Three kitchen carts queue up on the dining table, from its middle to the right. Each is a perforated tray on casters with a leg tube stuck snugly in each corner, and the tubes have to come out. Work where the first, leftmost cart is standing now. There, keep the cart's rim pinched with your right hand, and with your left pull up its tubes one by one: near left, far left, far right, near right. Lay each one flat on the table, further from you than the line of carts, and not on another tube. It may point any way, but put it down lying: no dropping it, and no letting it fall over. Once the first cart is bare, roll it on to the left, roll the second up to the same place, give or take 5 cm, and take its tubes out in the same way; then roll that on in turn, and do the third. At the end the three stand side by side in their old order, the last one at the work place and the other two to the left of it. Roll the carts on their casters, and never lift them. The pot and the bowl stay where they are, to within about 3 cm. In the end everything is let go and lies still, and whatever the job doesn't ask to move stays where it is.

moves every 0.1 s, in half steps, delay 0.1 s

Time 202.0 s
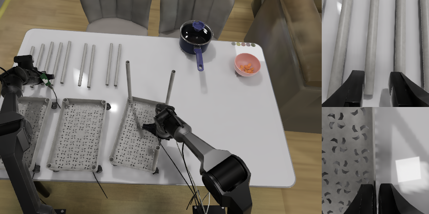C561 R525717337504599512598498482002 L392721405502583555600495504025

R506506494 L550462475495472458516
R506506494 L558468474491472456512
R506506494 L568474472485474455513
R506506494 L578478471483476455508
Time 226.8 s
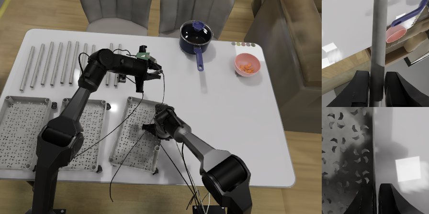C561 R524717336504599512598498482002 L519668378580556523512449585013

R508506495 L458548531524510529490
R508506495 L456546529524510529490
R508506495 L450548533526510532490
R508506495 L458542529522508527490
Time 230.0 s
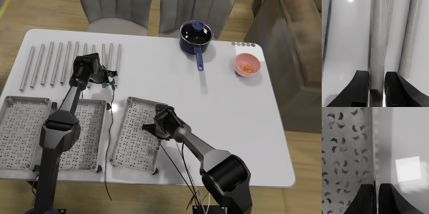C561 R524717336504599512598498482002 L459721401510594532599487507013

R508506495 L457492515510510525490
R508506495 L457494515510510525490
R508506495 L459492517510508523490
R508506495 L465490516509506519490
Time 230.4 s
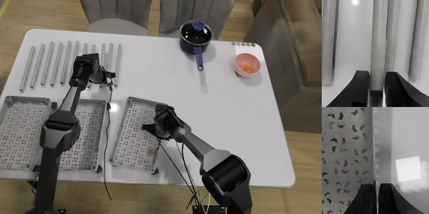C561 R524717336504599512598498482002 L456722401506595532600493501013

R508506495 L469488516509504517490
R508506495 L471484514509502515490
R508506495 L473482514509502513490
R508506495 L473482514509500513490
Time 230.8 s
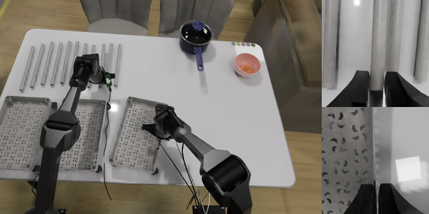C561 R524717336504599512598498482002 L455723402505595532600495499013

R508506495 L473482514509500513490
R508506497 L477484512509500511490
R508506495 L483486509507500508490
R508506495 L492488507506500504490
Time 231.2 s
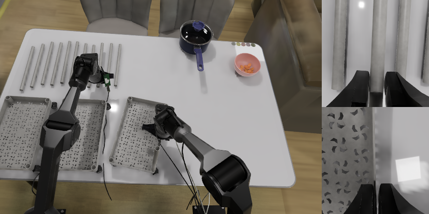C561 R524717336504599512598498482002 L452723403501594533600499499013

R508506495 L496492504
R508506495 L500496502
R508506497
R506506496
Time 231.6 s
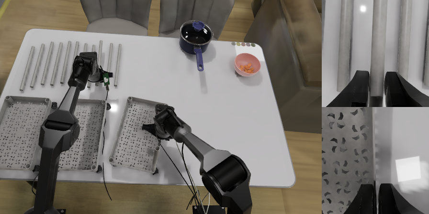C561 R524717336504599512598498482002 L451721403500594535600501499013

R508506495
R508506495
R508506495
R508506495 L500516498496500502490
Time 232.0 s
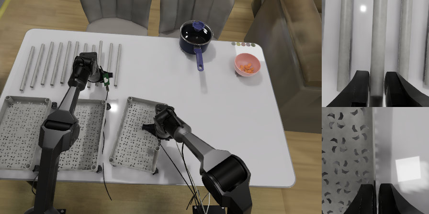C561 R524717336504599512598498482002 L451721403500594535600501499013

R508506495 L500536496492500503490
R508506495 L499546492490500503490
R508506495 L499556486486500503490
R508506495 L497548486488500501490
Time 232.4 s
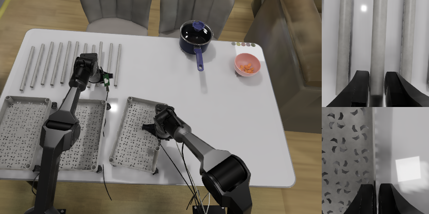C561 R524717336504599512598498482002 L451724404499594535600501499013

R508506497 L497538488490500501490
R508506497 L499524490492500501490
R508506495 L501518492494500500490
R506506496 L501516492494500500514
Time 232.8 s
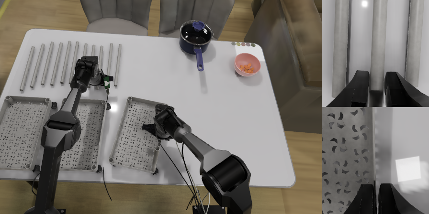C561 R524717336504599512598498482002 L451728403499595532600502499013

R508506497 L501514492494500500509
R508506497 L501514492494500500505
R508506495 L501514492
R506506496 L499512492
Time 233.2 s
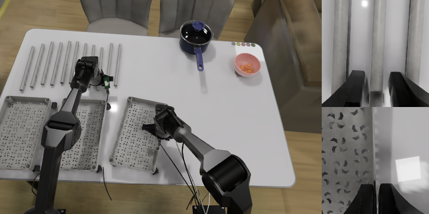C561 R524717336504599512598498482002 L451729403499595532600502499022

R508506495 L500508494
R508506495 L500496494500500500500
R508506497 L501486492502500500500
R508506495 L501472488510500499500
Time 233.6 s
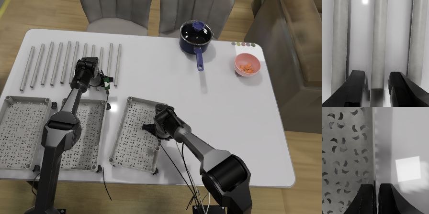C561 R524717336504599512598498482002 L451729401498595530600502499022

R508506495 L501458486516500499500
R508506497 L509442479517490489500
R508506495 L520434471513480479500
R508506495 L533432456504470470511
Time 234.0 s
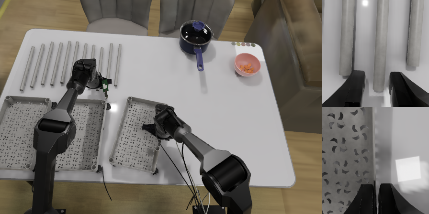C561 R524717336504599512598498482002 L450724397499594533600501501022

R508506497 L543436445498466464511
R508506495 L552440437492466462517
R508506495 L558444430487466461512
R508506497 L557452428484468463513
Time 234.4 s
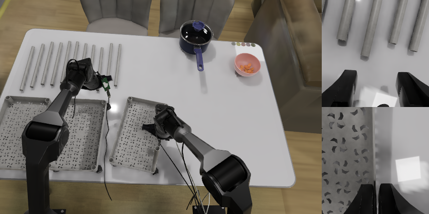C561 R524717336504599512598498482002 L456713388508594532597485519040

R508506497 L555460424480472465508
R508506495 L548474437480478473500
R508506495 L548478437480478473500
R506506496 L552480431478478473500
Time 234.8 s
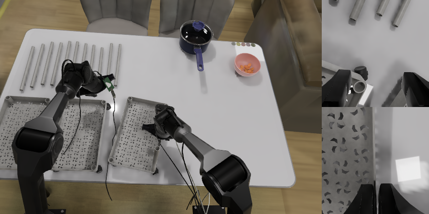C561 R524717336504599512598498482002 L464704377519594527589472535050

R508506495 L548484435478480475500
R508506495 L552484431476480473500
R506506496 L553484426474478472500
R508506497 L552486431474480474500
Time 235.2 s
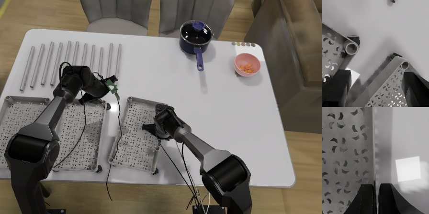C561 R524717336504599512598498482002 L471698368527594522581466547050

R508506495 L553486428474480474500
R508506495 L555486424472480474500
R508506497 L551490427472480474500
R508506497 L553488424470480472500
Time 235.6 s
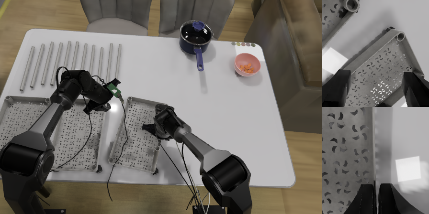C561 R524717336504599512598498482002 L478692357536592517571461559050

R508506497 L555488422468480472500
R508506495 L553490426470482474500
R506506496 L553488424468480474500
R508506495 L555488422466480472500
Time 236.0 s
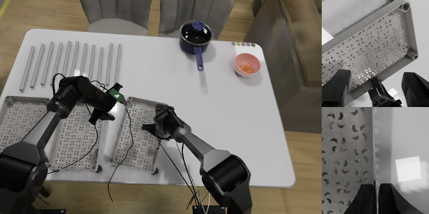C561 R524717336504599512598498482002 L484686347545588513559460570050

R508506495 L551490427466482472500
R508506495 L553488424464482472500
R506506496 L553486422464480470500
R508506497 L551490427464482472500
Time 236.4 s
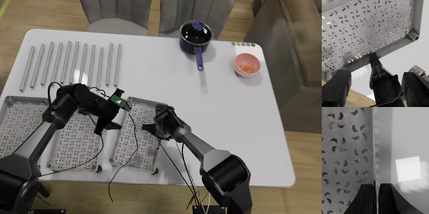C561 R524717336504599512598498482002 L490680336555583509546461579050

R508506495 L551488427462482472500
R506506496 L553484426460482471500
R508506497 L548486435462482472500
R508506495 L548484433460482473500
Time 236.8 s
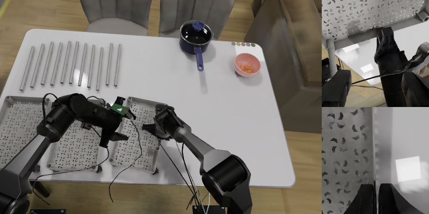C561 R524717336504599512598498482002 L496674325564577506534465587050

R508506495 L550482431458480471500
R506506498 L546488443460484475500
R508506497 L545486447460484473500
R508506495 L543488453462484474500
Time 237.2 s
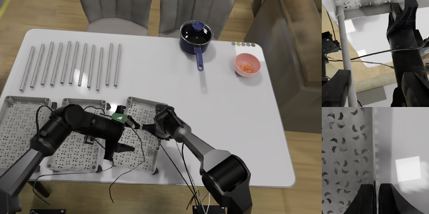C561 R524717336504599512598498482002 L501668315572569503523473593050

R508506495 L541490455462484474500
R508506495 L538494467465486480500
R508506497 L540490463458484475500
R508506495 L545482453452480471500
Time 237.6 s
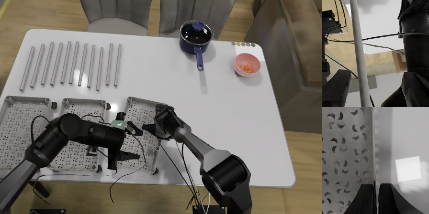C561 R524717336504599512598498482002 L504663308578562502514480597050

R508506495 L538490463458484475500
R508506495 L531500482467490482500
R508506495 L524510498475496490500
R506506498 L522514503478496493500
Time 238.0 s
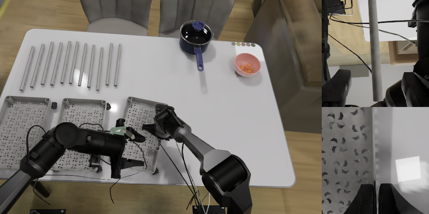C561 R524717336504599512598498482002 L506659303583555501506488599050

R508506497 L522514503478498493500
R508506495 L522514503478498493500
R508506495 L518514503480498495500
R508506497 L514510501486498497500
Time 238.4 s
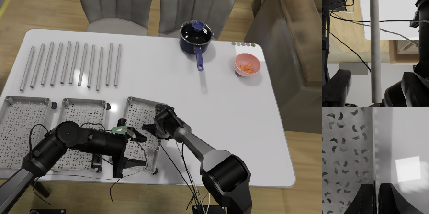C561 R524717336504599512598498482002 L508660304584554500505493600050

R508506497 L508504499492500497500
R508506495 L504502498
R506506496
R506506496
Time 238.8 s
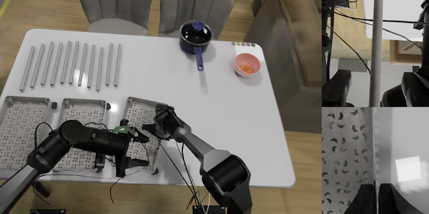C561 R524717336504599512598498482002 L509661304585552498504498600050

R508506497
R508506495
R508506495 L524498500
R508506495 L544498501
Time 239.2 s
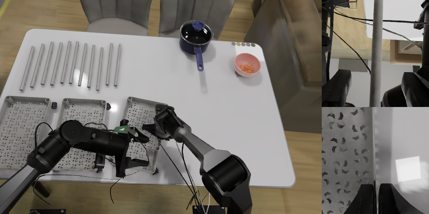C561 R524717336504599512598498482002 L510661303585552497505498600050

R508506497 L542496501
R508506497 L534494504502498500489
R508506495 L530492504502498500489
R506506496 L522492503502498500460
